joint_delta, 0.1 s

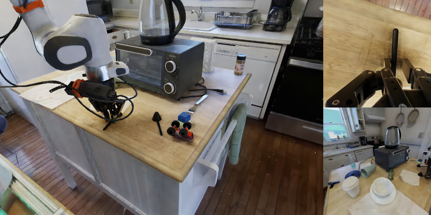R joints 4 8 -16 -158 8 165 -32, 376 -94 13, 1 0 -100, -23 97 0, 25. Camera 14 -551 417, 70 45 -55, 52 -85 -3

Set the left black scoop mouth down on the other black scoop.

R501496498495497501502475
